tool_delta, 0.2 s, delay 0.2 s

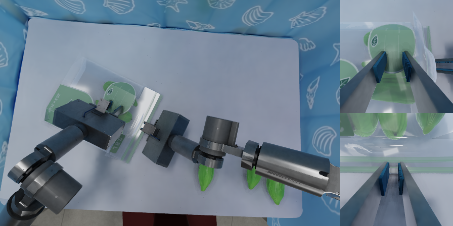R -58 620 24, -52 82 25, 44 0 90, 15. L -154 568 85, 22 86 46, 90 0 -44, 29. Camera 637, 4 99 12, 100 -4 0

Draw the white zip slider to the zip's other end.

R500526500499500500485 L498500501500498501501
